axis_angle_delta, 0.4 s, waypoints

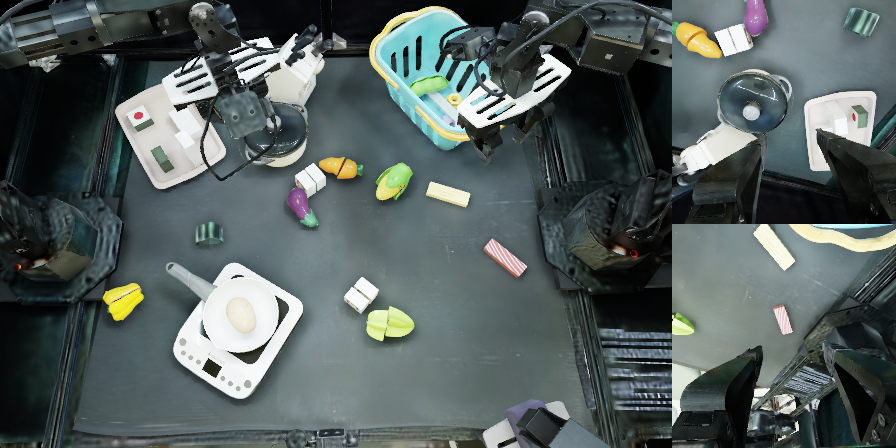R 72 -248 215, -14 -9 -99, 51 -86 1, 51. L 153 136 202, 0 0 -100, -43 90 -1, 43. Camera -267 -10 806, 36 0 -93, -2 -100 -1

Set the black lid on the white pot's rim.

right position: 0.0 0.0 0.0; rotation: 0.07 0.32 -0.95 0.9; gripper: 5.1
left position: -0.2 0.0 0.1; rotation: 0.18 0.86 0.47 0.3; gripper: 4.4
